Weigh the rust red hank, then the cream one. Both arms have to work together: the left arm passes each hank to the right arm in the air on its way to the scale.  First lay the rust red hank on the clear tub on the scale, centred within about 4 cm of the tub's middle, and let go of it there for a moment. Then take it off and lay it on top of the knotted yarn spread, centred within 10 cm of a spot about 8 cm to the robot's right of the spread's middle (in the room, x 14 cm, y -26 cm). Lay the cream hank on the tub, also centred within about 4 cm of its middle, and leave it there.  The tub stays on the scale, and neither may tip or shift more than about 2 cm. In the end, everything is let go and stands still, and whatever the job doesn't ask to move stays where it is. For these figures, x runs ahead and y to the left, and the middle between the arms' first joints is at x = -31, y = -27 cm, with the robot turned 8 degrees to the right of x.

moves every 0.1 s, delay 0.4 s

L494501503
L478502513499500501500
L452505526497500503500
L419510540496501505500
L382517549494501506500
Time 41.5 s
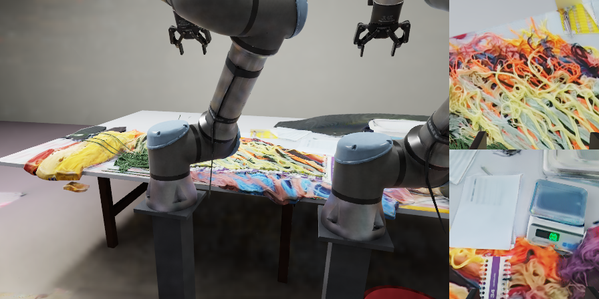C519 R620508505514589544596498472088 L469506548513589545597499475087

L398515540495501505500
L371524539494501505500
L401519526496501503500
L369530523495502504500
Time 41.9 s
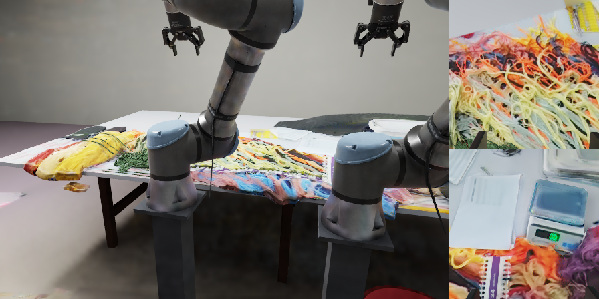C519 R620508505514589544596498472088 L456507555511590542597501474087

L398524515496501503500
L361537508495502503500
L391530503496502502500
L357545491495502501500
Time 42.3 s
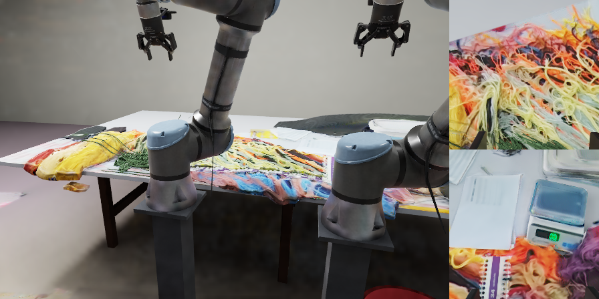C519 R620508505514589544596498472088 L428513564508592538596503473087

L389536489496502501500
L358552474495502501500
L391541476497502500500
L366556459496502500500
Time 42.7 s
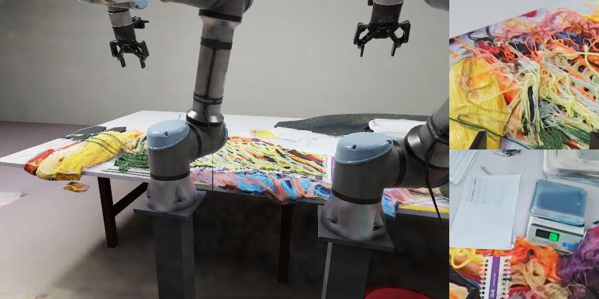C519 R620508505514589544596498472088 L399521566507594534596504472087

L398544466497502500500
L380558448497502499500
L410545458
L398556444498502499500
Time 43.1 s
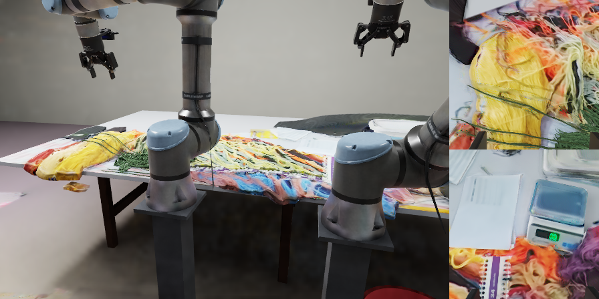C519 R620508505514589544596498472088 L369532561507595531595503470087

L398561435499502499500
L419549446
L427547446500502499500
L445537456
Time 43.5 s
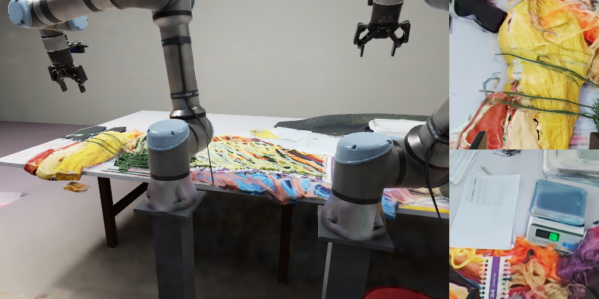C519 R620508505514589544596498472088 L344544550508596528595501468087

L463526469
L477516480
L487508489
L493504495
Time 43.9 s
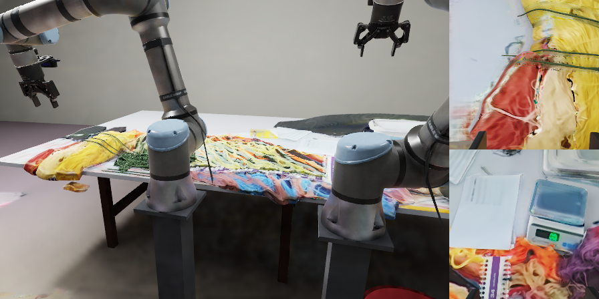C519 R620508505514589544596498472088 L324557536510596528594500467087

L496501497
L498500499
hold
hold
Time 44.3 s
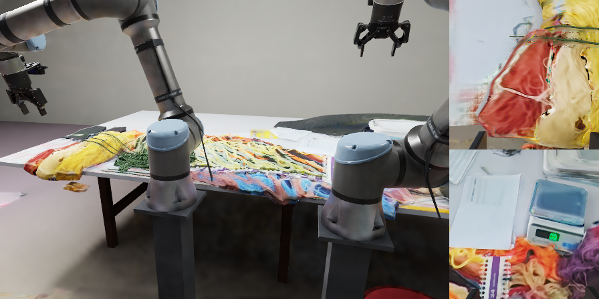C519 R620508505514589544596498472088 L319561532510596528594500466087

hold
hold
L494520502503501498500
L482564505511504494500
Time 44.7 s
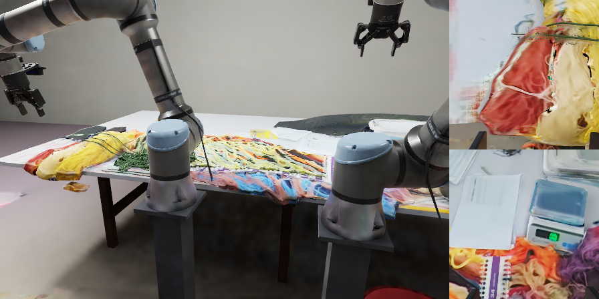C519 R620508505514589544596498472088 L318561531510596528594500466087

L473606506520506491500
L477598505518505492500
L481594503518505493500
L489564501513503496500
L494541500508502497500
L498524500505501498500
L500513500
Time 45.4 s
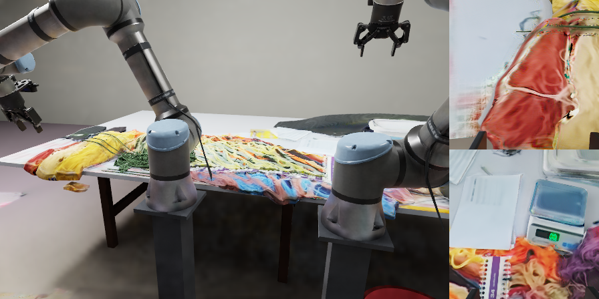C519 R620508505514589544596498472088 L312582533517590540593499462087

L501507500
L501504500
L501502500
hold
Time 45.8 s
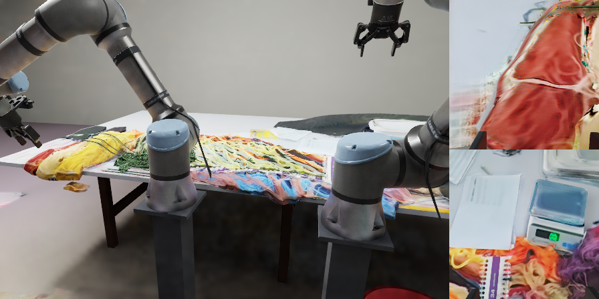C519 R620508505514589544596498472088 L310591533520587545592500461087

hold
hold
hold
L502504502499500500484
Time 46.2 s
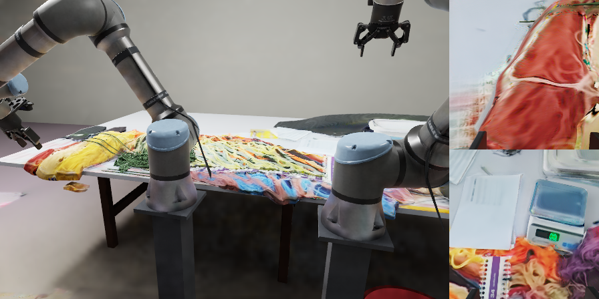C519 R620508505514589544596498472088 L310592533520586546592500460087

L504509505499500500484
L505514507499499500484
L507518510
L506517509
L506518510
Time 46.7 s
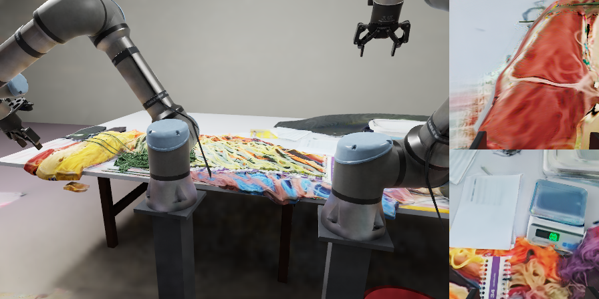C519 R620508505514589544596498472088 L310593533520586546592500461087

L505519510
L505520511
L505521512
L504517510
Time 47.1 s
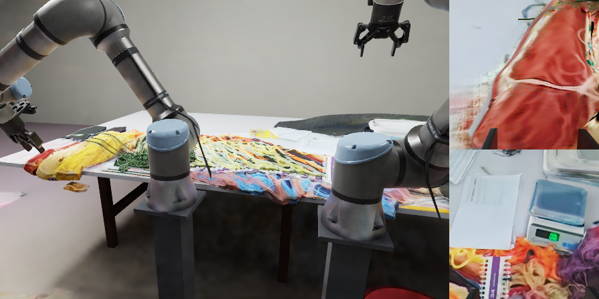C519 R620508505514589544596498472088 L312597535520587546592499461071

L504516510
L504516510
L504515509
L503513508
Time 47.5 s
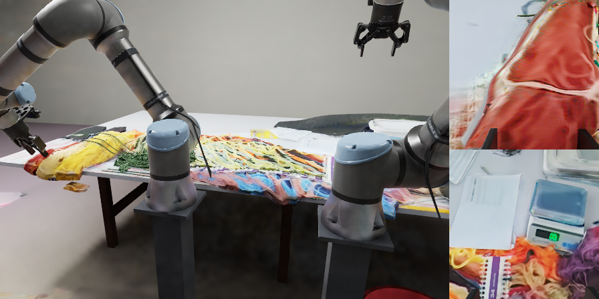C519 R620508505514589544596498472088 L313602537520587546592499461071

L503511507
L502508505
L502506504500500501460
L501504503500500501460
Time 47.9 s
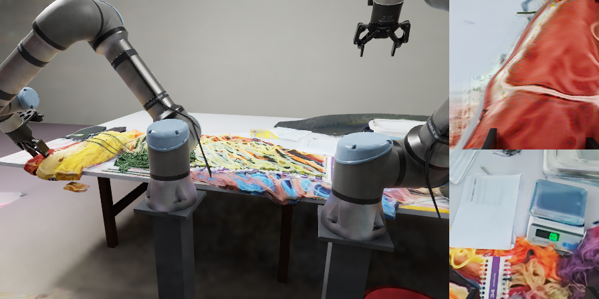C519 R620508505514589544596498472088 L314605539520587546592499461071

L501502502500500501460
L500501502
L500501502500500500460
L501501501500500500460
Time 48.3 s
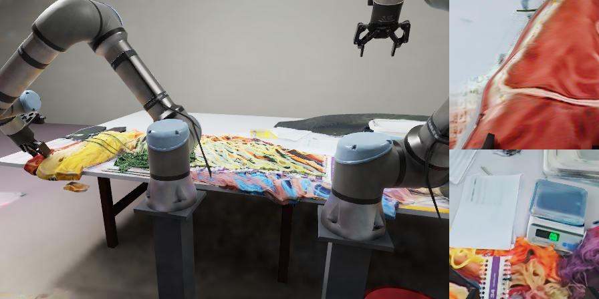C519 R620508505514589544596498472088 L314607540520587546592499461071

L501501501500500500467
L501501500500500500467
L501498500500500499467
L501495500
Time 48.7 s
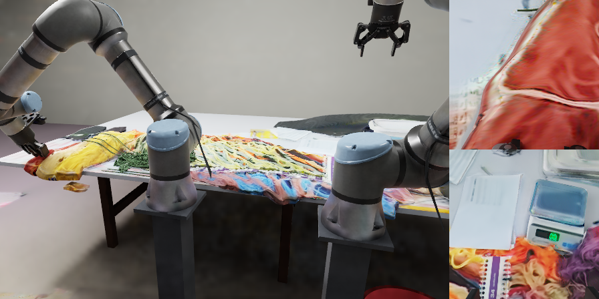C519 R620508505514589544596498472088 L314607540519587546592500461032

L501489500
L500483500
L499477500
L498473500
L498472500
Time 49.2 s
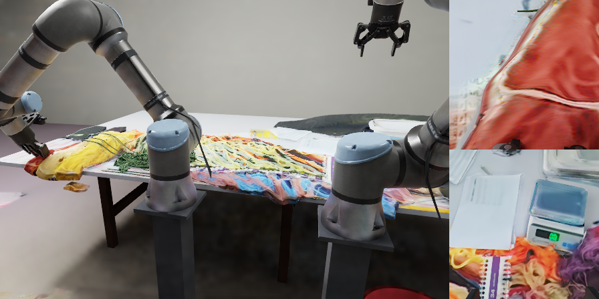C519 R620508505514589544596498472088 L315607540520587546592499461032

L498472500
L498472500
L498473500
L498473500
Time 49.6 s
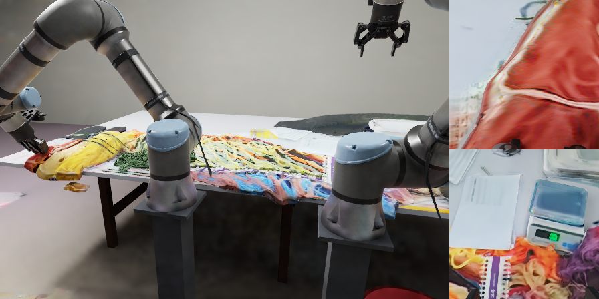C519 R620508505514589544596498472088 L315603540520587546592499461032

L499473500
L499472500
L499472500
L498472500
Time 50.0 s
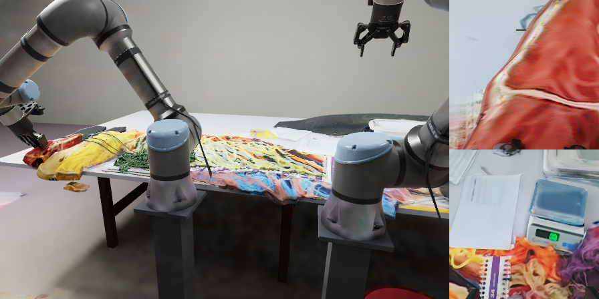C519 R620508505514589544596498472088 L315597540520587546592499461032

L498472501
L498471501
L499472501
L499478500
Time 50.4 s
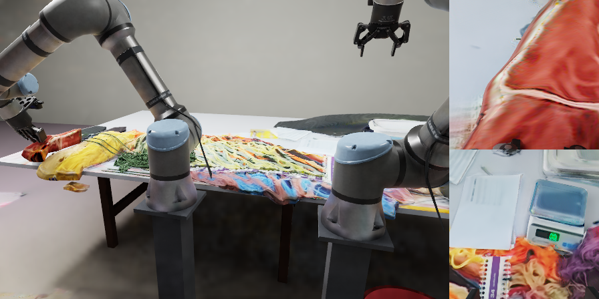C519 R620508505514589544596498472088 L315591540520587546592499461032

L499484500
L499490500
L499493500
L499495500
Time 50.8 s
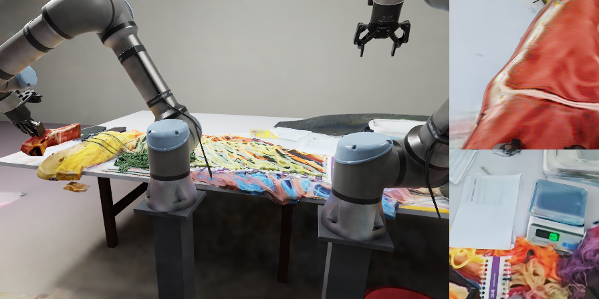C519 R620508505514589544596498472088 L315585541520587546592499461032

L499496500
L499498500
hold
hold
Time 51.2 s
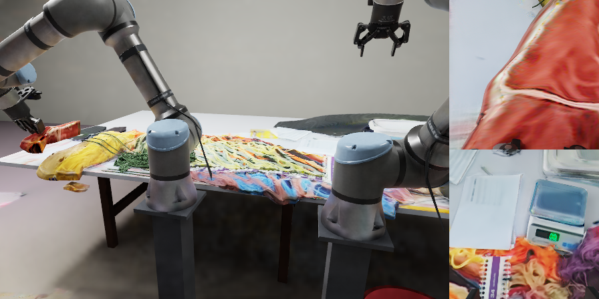C519 R620508505514589544596498472088 L315583541520587546592499461032

hold
hold
L505500505500502500490
L520496521500505500490
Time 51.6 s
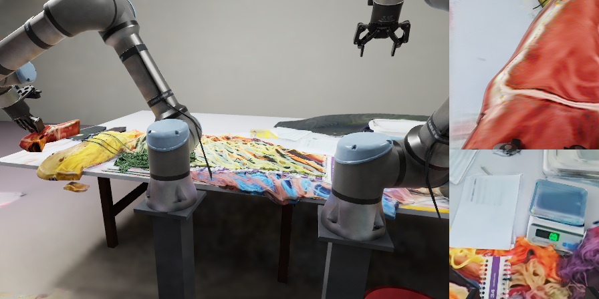C519 R620508505514589544596498472088 L315582541520587546592499461032

L545490544500511500490
L578484569500517500490
L614478590500524500490
L599482575500521500490
L627478582500525500490
L598484559500519499490
L631480566500525499490
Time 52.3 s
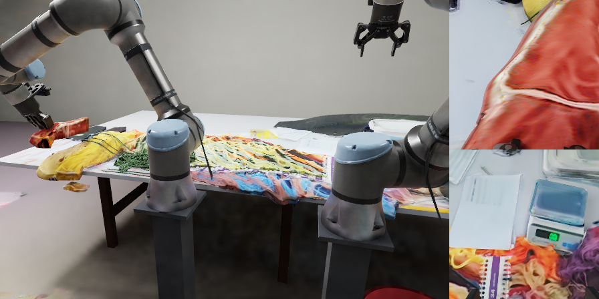C519 R620508505514589544596498472088 L327579553524587544588500452032

L603485548500519499490
L642481554500526499490
L612486539500520499490
L652482539500528499490
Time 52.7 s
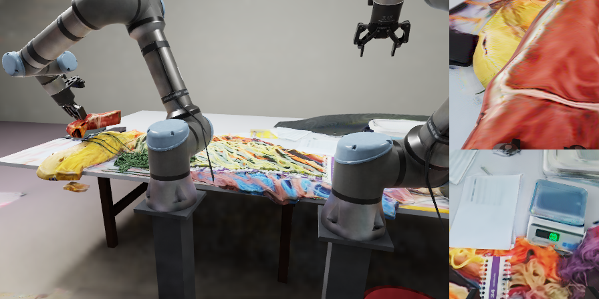C519 R620508505514589544596498472088 L353574571532587538577500437032

L619486527500522499490
L658483521500528499490
L622487512500522500490
L657484503500528499490
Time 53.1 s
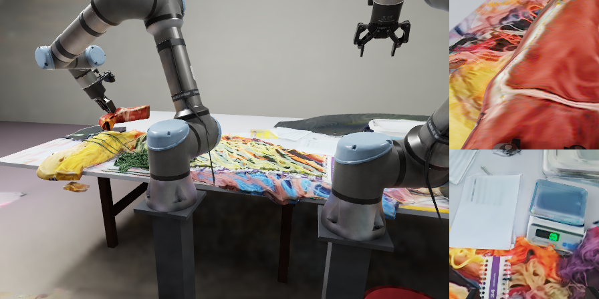C519 R620508505514589544596498472088 L383570584539587531564499423032

L621489498500522500490
L651487485500528499490
L615491484500521499490
L640489469500527499490
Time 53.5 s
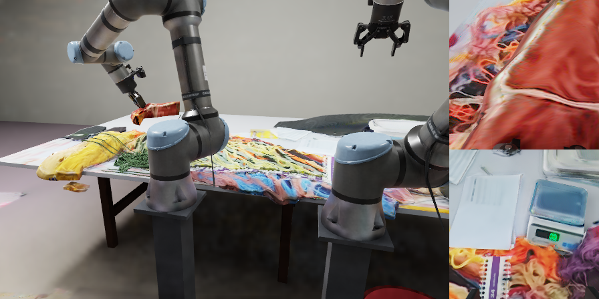C519 R620508505514589544596498472088 L416566589545586523546499411032

L606492473500520499490
L625491458500525499490
L633492444500528499490
L607494452500523500490
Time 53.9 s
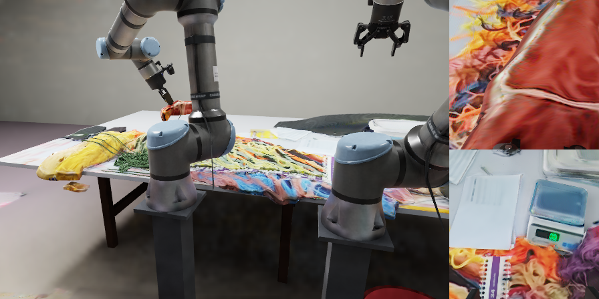C519 R620508505514589544596498472088 L449563587549586513527500404032

L608494443499524500490
L597496440499523500490
L586497441499521500490
L567498450499517500490
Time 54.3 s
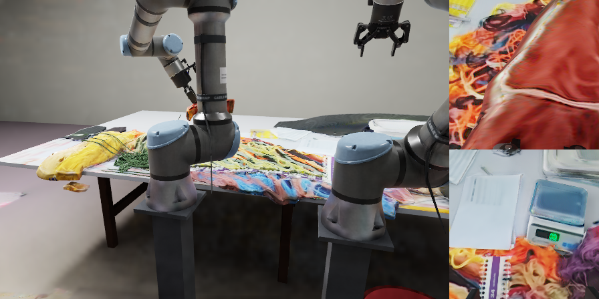C519 R620508505514589544596498472088 L479561577551586503506500400032

L545499464500511499490
L526500478500506499490
L514501488500503499490
L507501493
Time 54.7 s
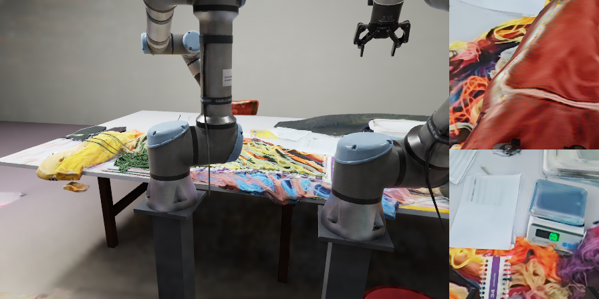C519 R620508505514589544596498472088 L501559564550586493488499401032

L504501496
L502501498
hold
hold
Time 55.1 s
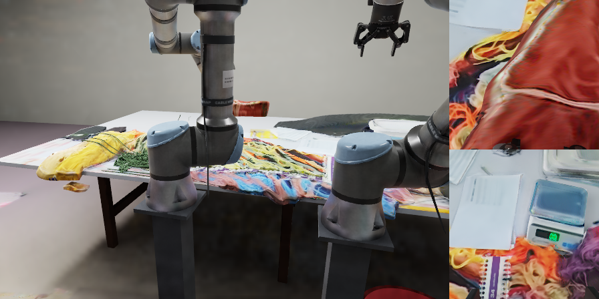C519 R620508505514589544596498472088 L507559559550586491483500402032

hold
hold
R497501503500498500500
R490504512499494500500
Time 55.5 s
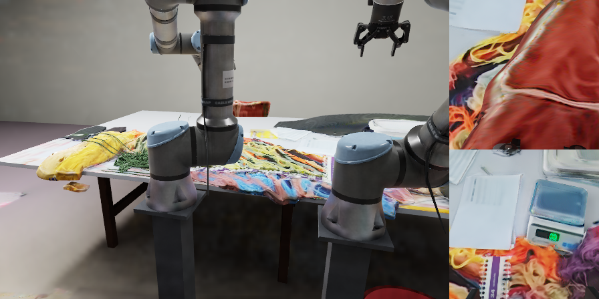C519 R620508505514589544596498472088 L508559559551586491482500402032

R477508525498486501500
R462514541497477501500
R445519555496468502500
R428525567497460502500
R413531575497453503500
R399536579498447503500
R419529561499458503500
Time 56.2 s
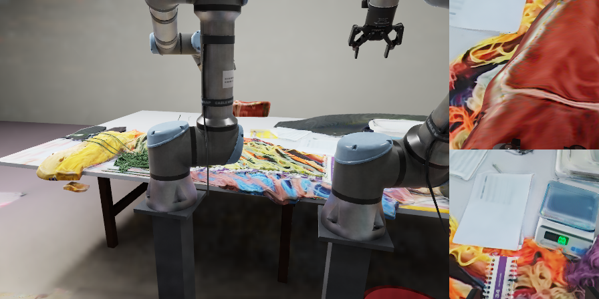C519 R614510512508590544599499485088 L508559559551586490482499402032

R411533559501455503500
R403537557502452504500
R390543556504447505500
R411534543503457504500
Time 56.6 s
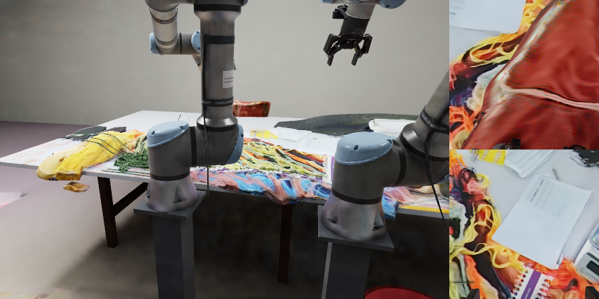C519 R593518530489591541597501524088 L508559559551586490482499402032

R407537539505456505500
R406538533506456506500
R401541530507455507500
R402542525508456508500
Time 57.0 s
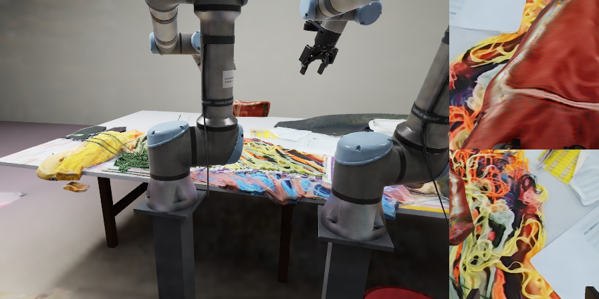C519 R570527543471590534580503560088 L508559559551586491482500402032

R411539519507460508500
R425533513507467507500
R445525508505475505500
R464516505504484503500
